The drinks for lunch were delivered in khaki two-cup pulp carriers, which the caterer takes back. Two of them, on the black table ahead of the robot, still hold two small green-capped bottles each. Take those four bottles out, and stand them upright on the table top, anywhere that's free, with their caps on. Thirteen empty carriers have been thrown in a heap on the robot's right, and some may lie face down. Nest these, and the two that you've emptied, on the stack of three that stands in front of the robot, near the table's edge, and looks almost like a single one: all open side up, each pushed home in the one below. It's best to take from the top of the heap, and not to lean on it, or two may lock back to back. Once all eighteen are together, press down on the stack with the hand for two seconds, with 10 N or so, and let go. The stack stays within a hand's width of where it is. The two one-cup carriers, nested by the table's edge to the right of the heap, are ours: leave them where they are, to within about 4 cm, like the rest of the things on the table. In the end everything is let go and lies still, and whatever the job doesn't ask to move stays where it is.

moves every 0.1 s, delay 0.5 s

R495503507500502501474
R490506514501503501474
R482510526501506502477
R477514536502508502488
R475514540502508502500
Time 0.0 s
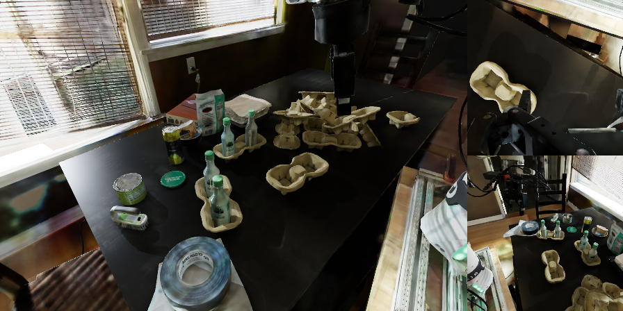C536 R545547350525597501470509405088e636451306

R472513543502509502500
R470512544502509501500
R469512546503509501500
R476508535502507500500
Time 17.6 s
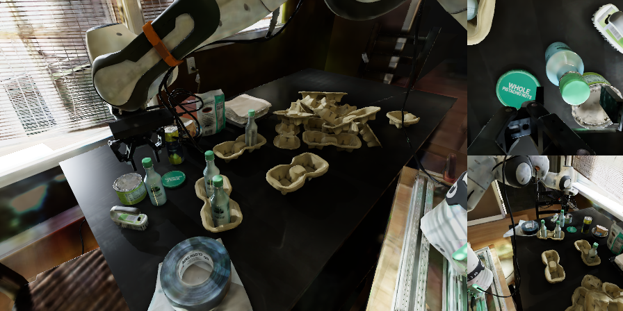C536 R430598381499600500418499443062e541494348

R534502519499498498500
R530502518
R528500520
R532499525499497501500
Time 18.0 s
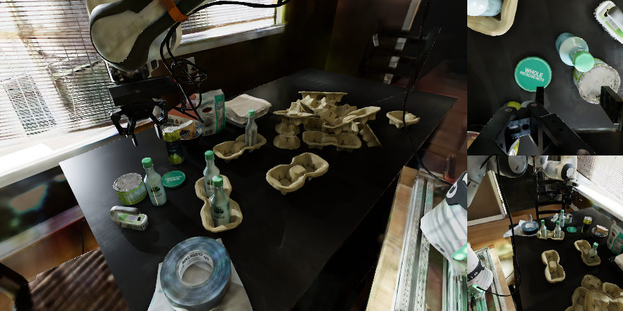C536 R438583389499600501417500445062e547485349

R525498520499497502500
R526497523499498502500
R527497523
R531497526
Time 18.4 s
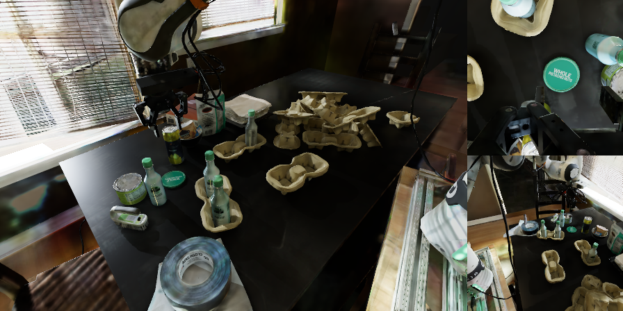C536 R449584396502600501417502445062e552479351

R523497520499498502500
R524497521499498502500
R525497522498498502500
R528497525498498503500
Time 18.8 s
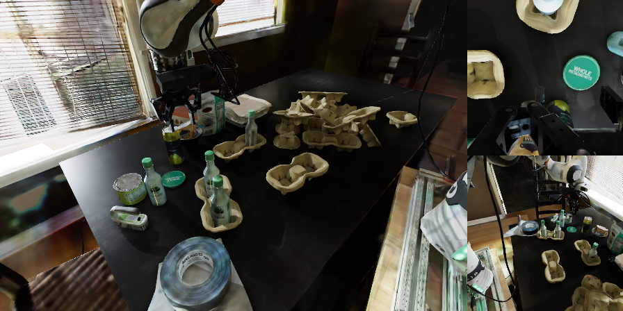C536 R458584404502600501417502444062e557475353

R521497520498498503500
R522497522498499503500
R523496522498499503500
R526496526498499503500
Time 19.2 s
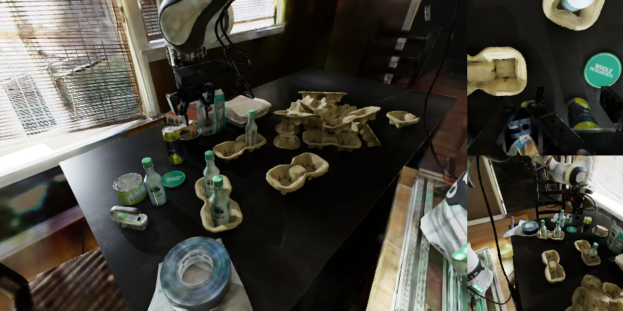C536 R466584411503600501417503444062e560472354

R519497520498499503500
R520497522498499503500
R521497523498498504500
R525497527499498504500
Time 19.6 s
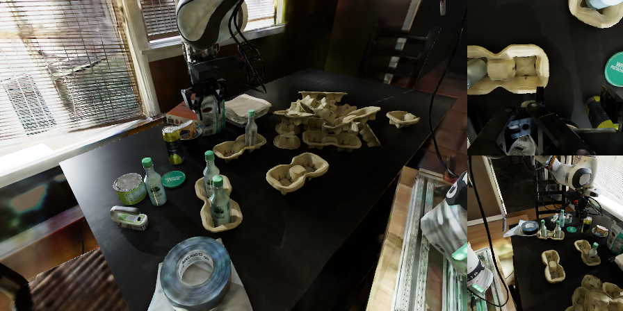C536 R475583419503600501417503444062e564470356

R519497521499499504500
R520496523499499503500
R521496524498499503500
R524496528498498504500
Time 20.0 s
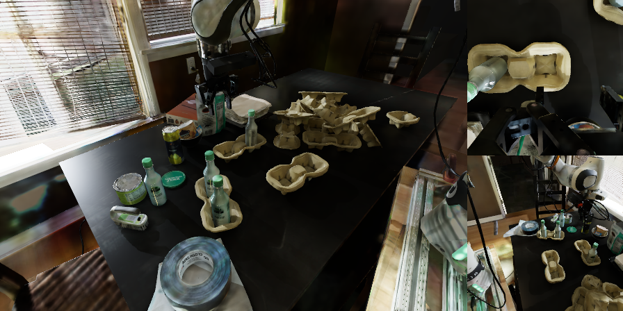C536 R484583426504600501417504444062e568468358

R518497522498498504500
R518497522499499504500
R515497520499499503500
R513497519499499503500
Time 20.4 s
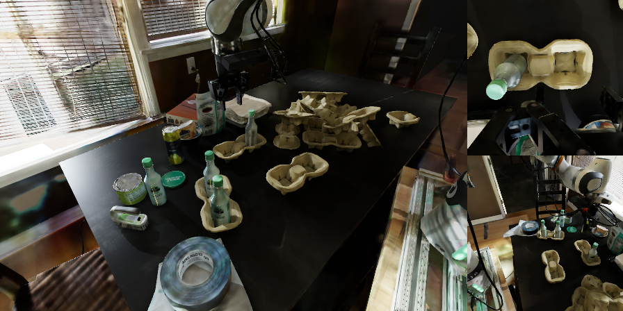C536 R493583434504600501417504444062e571466359

R511497518499499503500
R509497516499498504500
R503497511499498504500
R501497510499499504500
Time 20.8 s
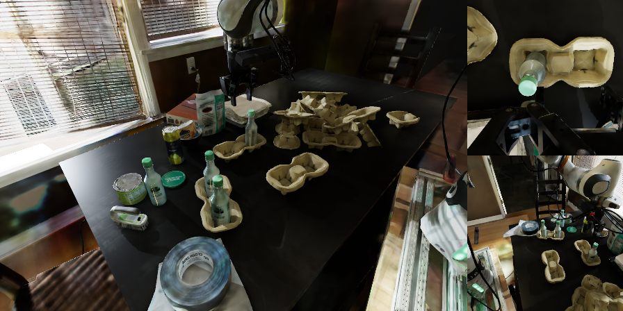C536 R502582441503600501417503444062e574466361

R499497509499499504500
R499497509499499504500
R500497510499499503500
R501497510499499503500
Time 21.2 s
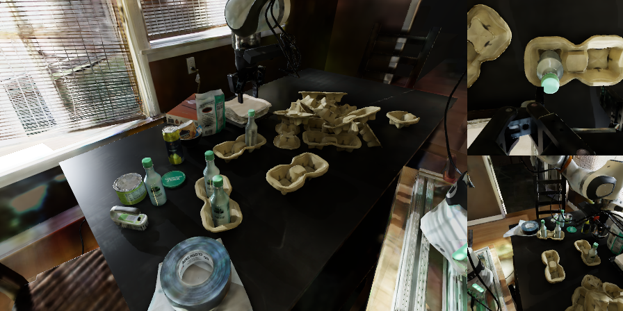C536 R508582446503600501418503443062e576466363

R501497510499499503500
R498497508499499503500
R496497507499498503500
R494497505499498504500
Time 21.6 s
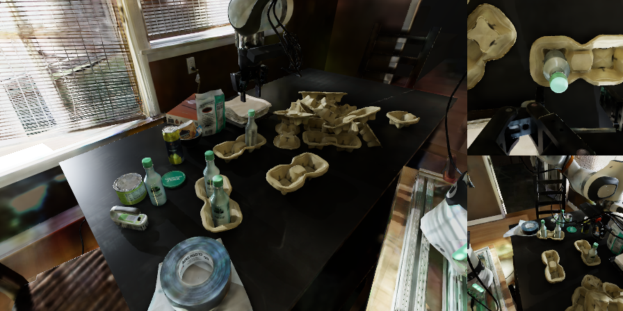C536 R510582448503600501418503444062e576466363

R493497504499499504500
R493497504499499504500
R493497504499499503500
R494498504
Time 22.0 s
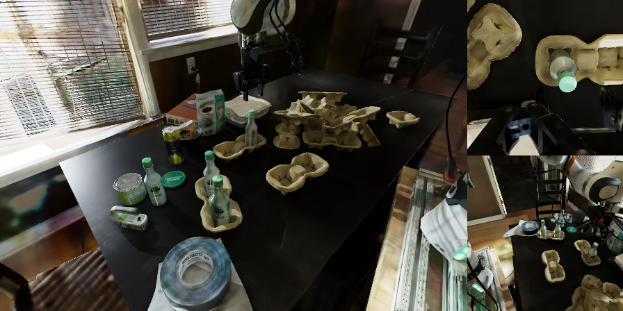C536 R512582449503600501417503444062e577465363

R495498505
R495499504
R496500503
R497501502
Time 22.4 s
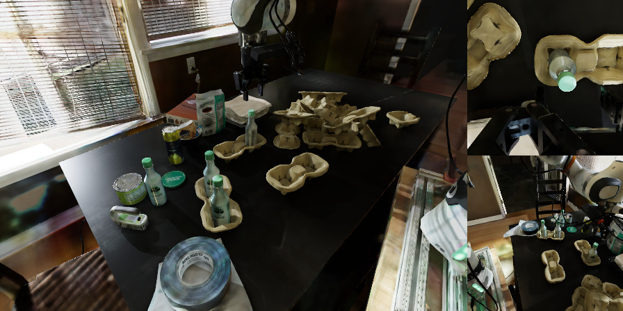C536 R511582449502600500418502443062e577465364

R498502501
R499503501
R499503501
R499503501
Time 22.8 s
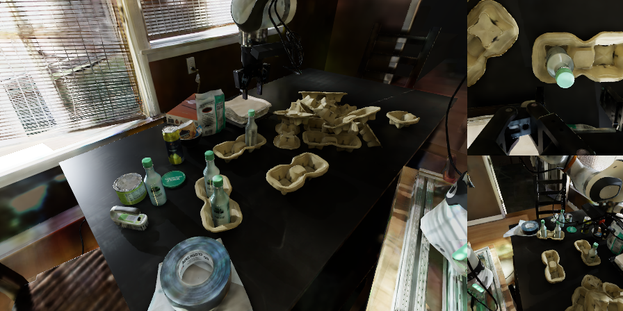C536 R511581450500600500418500443062e577465364

R500502501
hold
hold
hold
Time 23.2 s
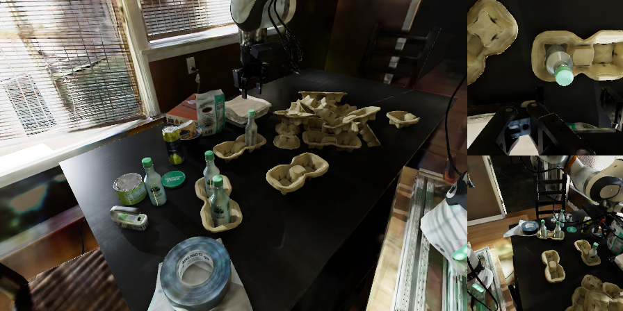C536 R510581450500600500418500442062e577466364

hold
R501499498
R501500498
R501500498
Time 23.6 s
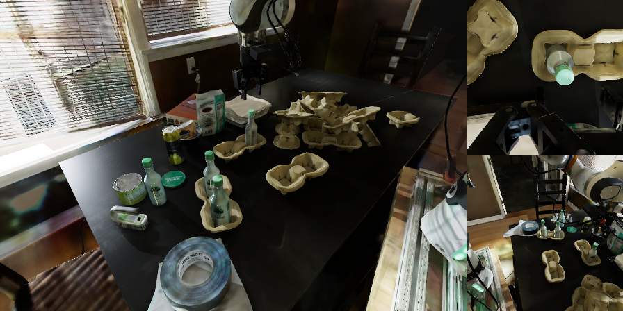C536 R510581451500600500418500442062e576466364

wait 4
R500510499
R500521499
R500535499
R499547500
R498541502
R498539502
R498535502
R497530502502500503500
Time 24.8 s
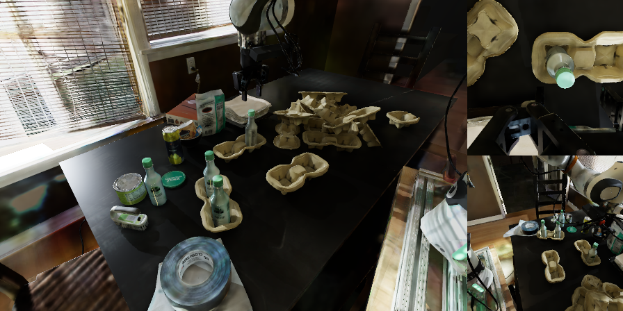C536 R510583450501600499418501442062e576467365

R497527502502500503500
R497519501502500503500
R498512501
R498506501502500502460
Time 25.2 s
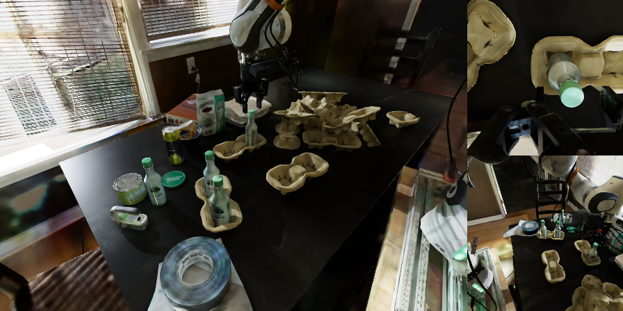C536 R511597450503600498418501443062e572472368

R498502501502499502460
R498502501502499502460
R498502501502499502460
R499502500501499502463
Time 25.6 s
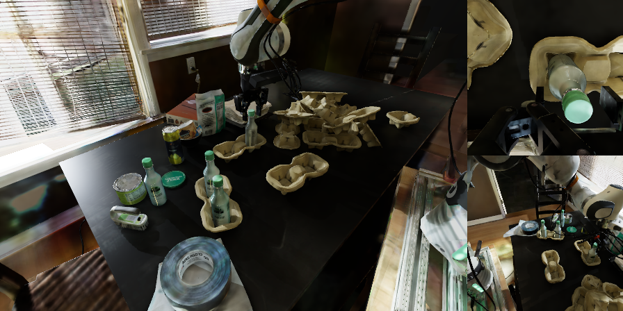C536 R511603450502600498418501443062e571475370

R500502498500499501473
R500502498500500501475
R500502498500500501475
R501494498500500501475
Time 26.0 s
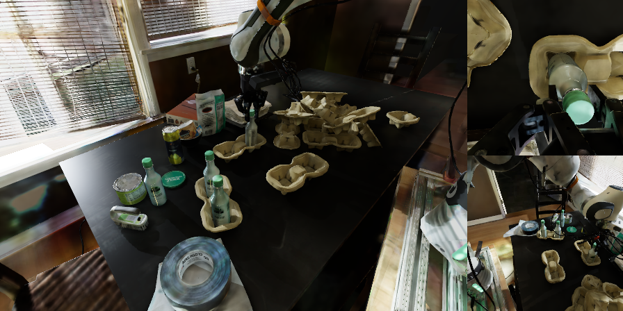C536 R510603451501600499418501443027e571475370

R501485498
R501472498
R501458498
R501450497
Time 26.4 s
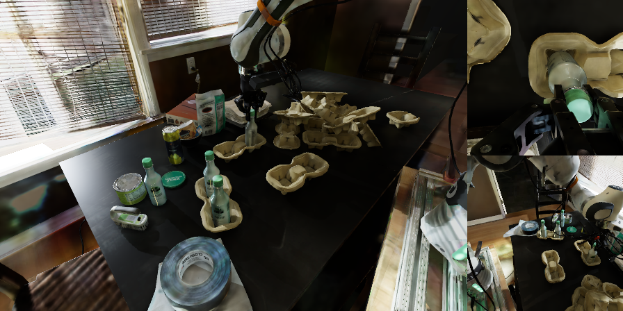C536 R510603451501600500418501443025e571475370

R504446495
R505458494
R506472493
R506484493
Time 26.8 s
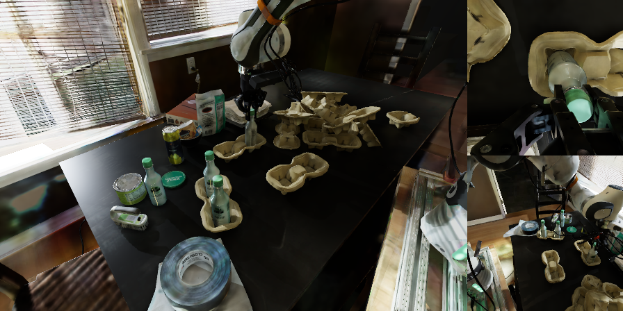C536 R509601451500600501418501443025e572474369

R507491494498500498490
R506492494498500498490
R505490495
R504490497
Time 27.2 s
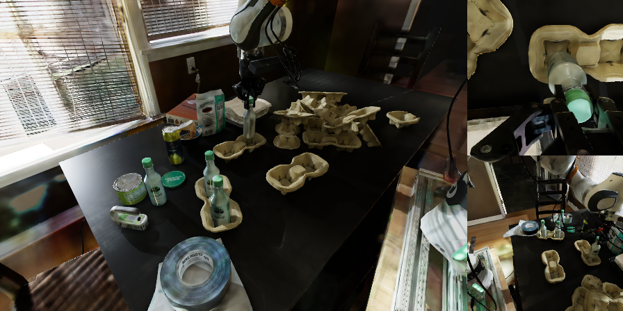C536 R508590452499600502418500443025e574470367

R503491498
R502494499
R502498500
hold
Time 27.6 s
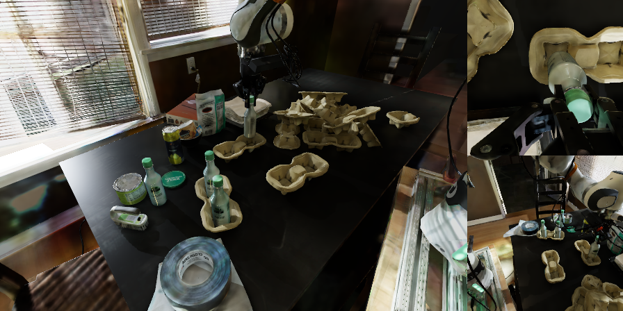C536 R509590451499600501418500443025e574469366

R501502501
R501502501
R501502502
R501501502
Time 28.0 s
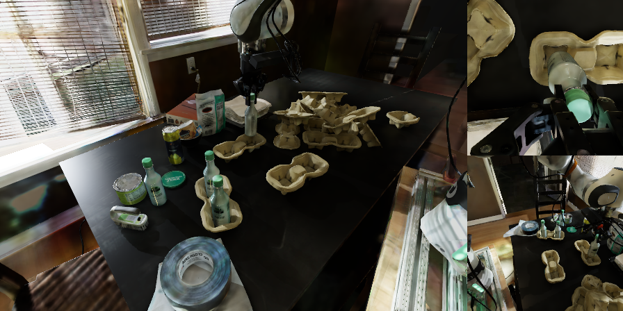C536 R510587450500600500418500443025e575468365

R500501502
R500501502
R500501502
R500501502
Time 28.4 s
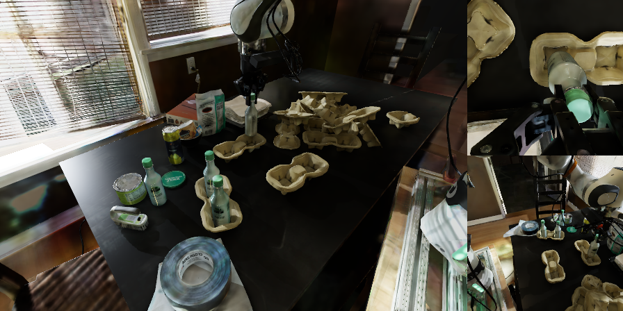C536 R510587450500600500418500443025e575468365

R499501502
hold
R499501501
R499501501
R499501501
R499501501
R489501499
R480501497
R466501493
R454501492
R449502492
R448503492
R449503492
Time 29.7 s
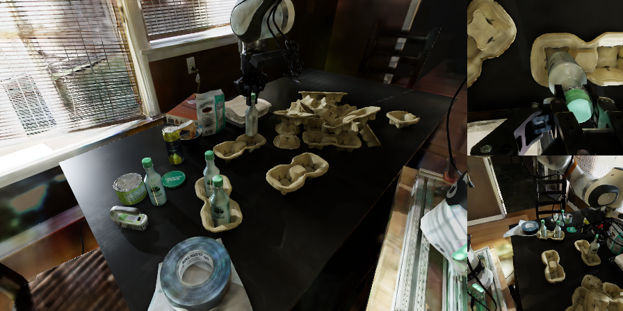C536 R510587449500600500418500442025e574468365

R449503493
R462502497
R461502495
R460501493
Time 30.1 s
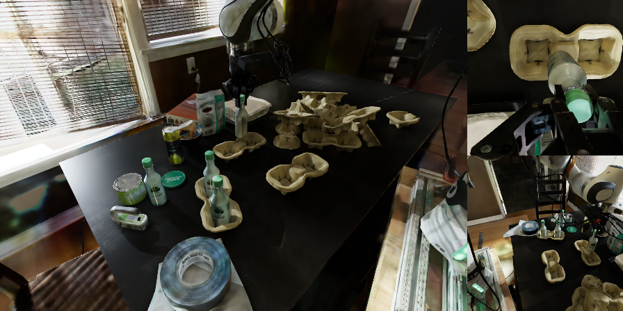C536 R497587445499600501419500442025e571471365

R454501490
R462501492
R462502487
R463502483
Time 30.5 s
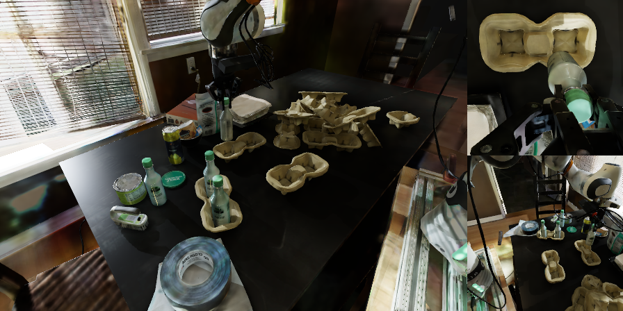C536 R485588443499600501419500442025e565475365

R460502478
R467501482
R469501477
R472501473
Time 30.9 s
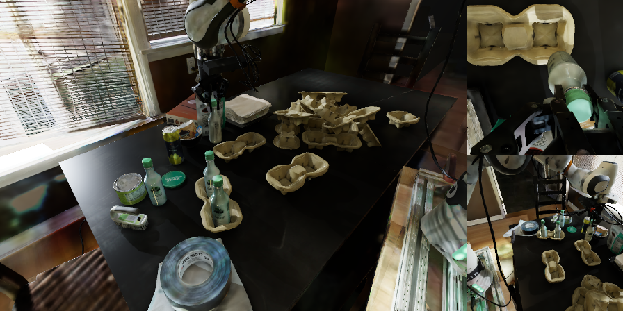C536 R475588439499600501418499442025e561480365

R471501467
R477501473
R481501468
R484501464
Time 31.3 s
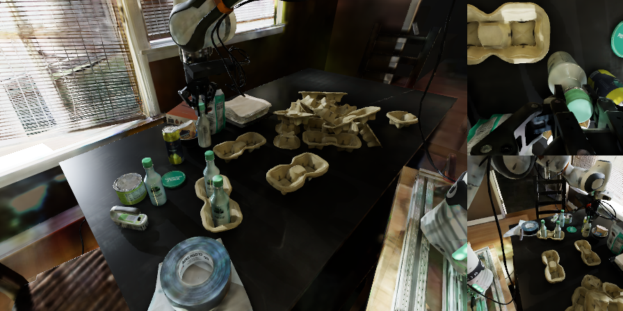C536 R465588433499600501418499442025e556483364

R485500458
R490500465
R493500462
R496499459
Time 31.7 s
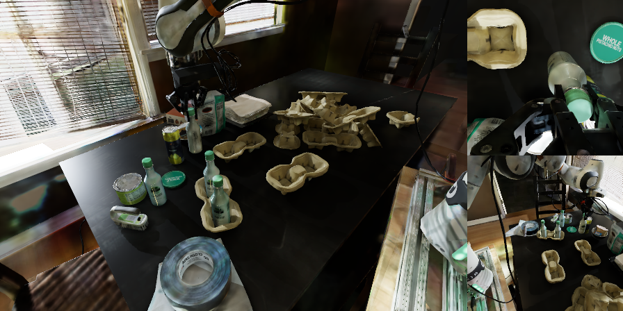C536 R458588424499600501418499442025e553485361

R497498453
R499496462
R499495459
R499495458
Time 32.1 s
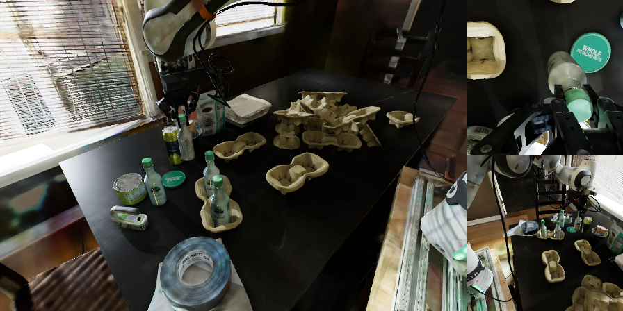C536 R452589413500600500418500442025e551484357

R499496453
R500496462
R501506465
R502514470
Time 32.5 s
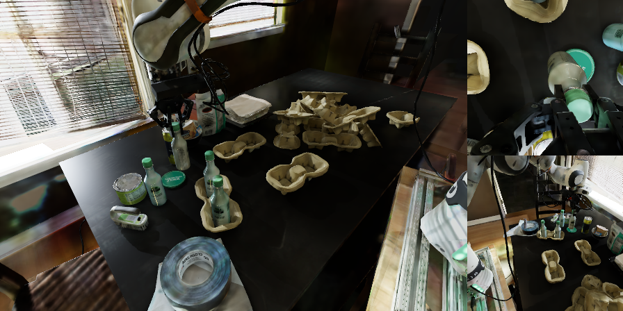C536 R449590402501600500418500442025e550482353

R503517477
R503520484
R502520491
R501520496
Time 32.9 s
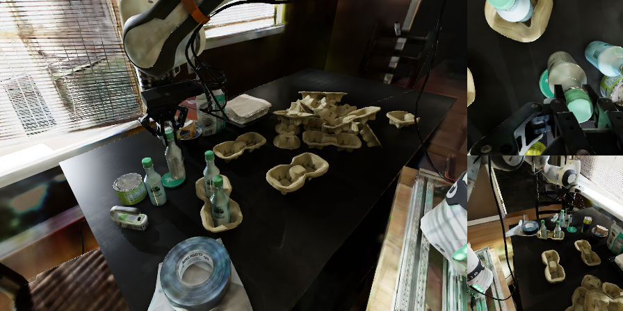C536 R447591390501600500418500442025e550480349

R500518498
R500516498
R500514498
R500512498
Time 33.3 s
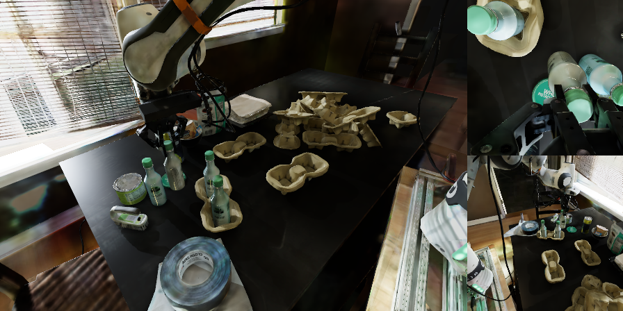C536 R448596385501600500418501442025e549480347

R500511498
R501511498
R501511498
R500509498
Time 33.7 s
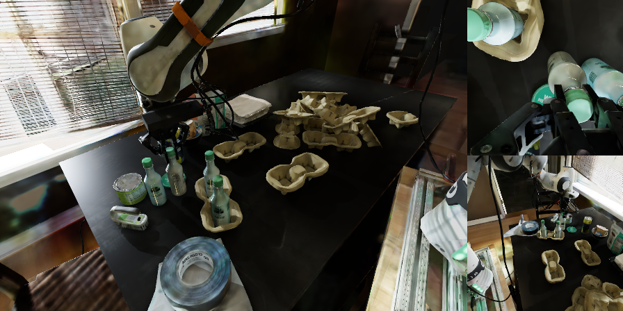C536 R448601385501600500418500442025e548482348

R500506499
R499504499
R500504499500501501537
R500504499500501501537
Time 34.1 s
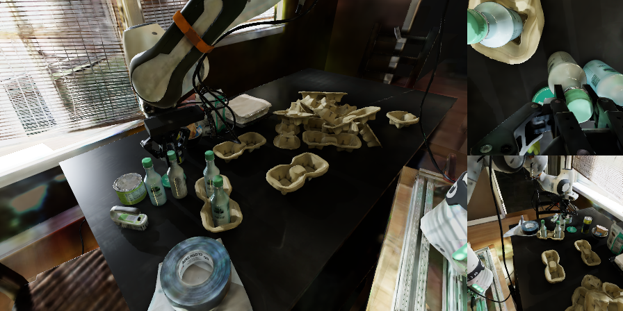C536 R449604384501600500418500442025e548483348

R500504499500501501536
R501504498500500500527
R501504498500500500517
R501503498500500500508
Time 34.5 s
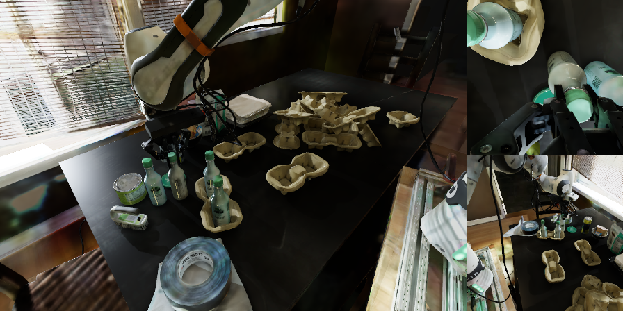C536 R449604384501600500418500442025e548483348

R500502499
hold
hold
hold
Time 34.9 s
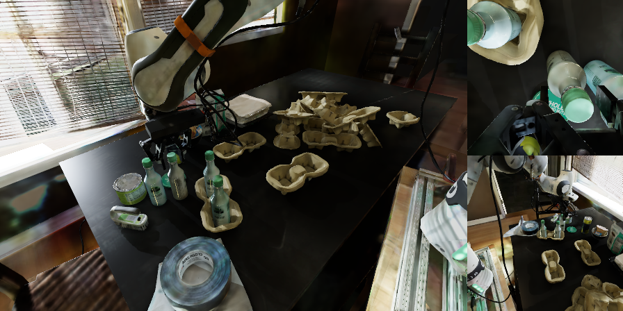C536 R449605384500600500418500442058e548483348

hold
hold
hold
hold
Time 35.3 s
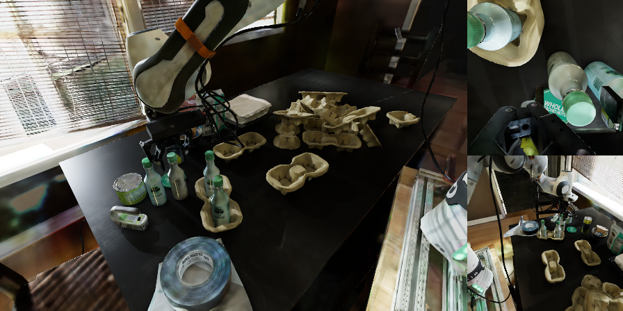C536 R449605384500600500418500442062e548483348

R500489501
R500478500
R500462500500498500500
R500447499500497499500
R504448498499489498500
R508454498499481498500
R512465498499475497500
R515473498499473497500
R520480498499471497500
R524482498499471497500
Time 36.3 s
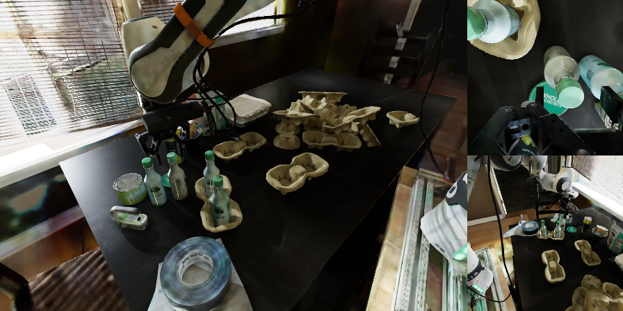C536 R447596384498600501419499441062e550480347

R530485498499471497500
R534485497499471497500
R537487496499470498500
R538487496500470498500
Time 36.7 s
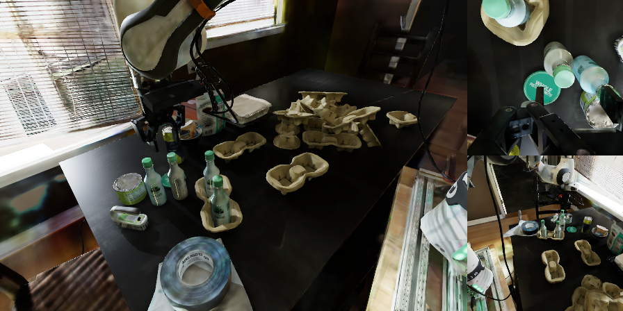C536 R447588384498600501433499426062e553476346

R538488496500470499500
R537489496500470500500
R537490496500470500500
R535490497501471500500
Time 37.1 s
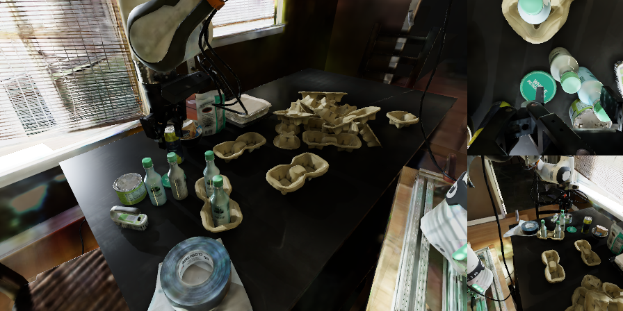C536 R453585385499600500458500409062e557472347

R528491498501478500500
R525491497501481501500
R522491497501482501500
R521492498501483501500
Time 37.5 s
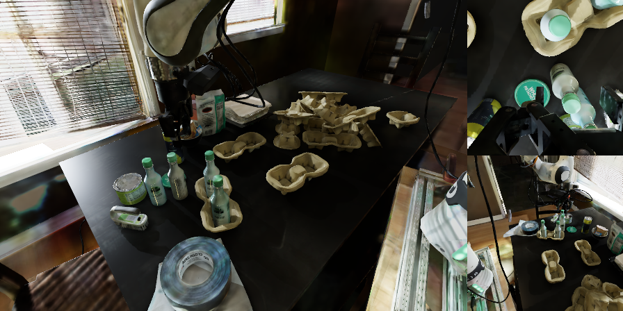C536 R461584384501600499485499401062e562467347

R520492499501484500500
R516492499501488500500
R514492499501489500500
R514492499501489501500
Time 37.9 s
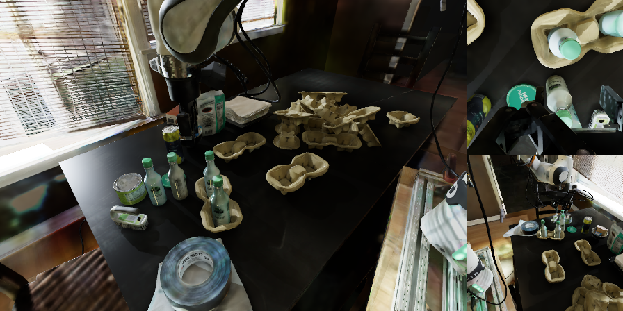C536 R467583384501600499504499400062e566464347

R515492500501487501500
R514492500501489501500
R512492500501492501500
R509493500501494501500
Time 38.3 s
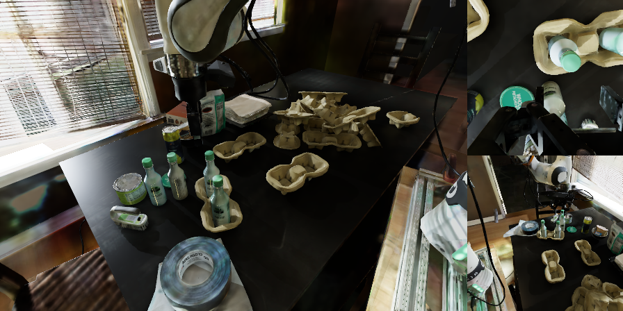C536 R470583384501600499514499401062e569462347

R507493499501495500500
R506494500501496500500
R506494500501496500500
R505494500
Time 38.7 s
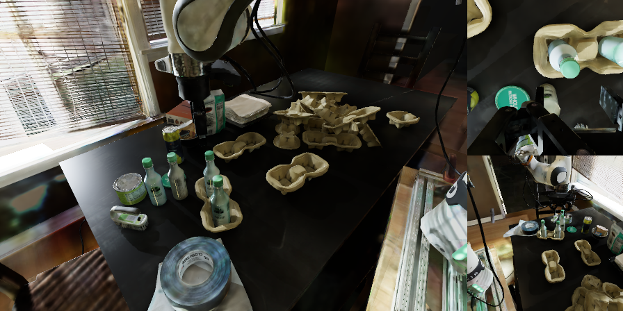C536 R472583384501600499522499402062e570461346

R504495500
R503497500
hold
hold
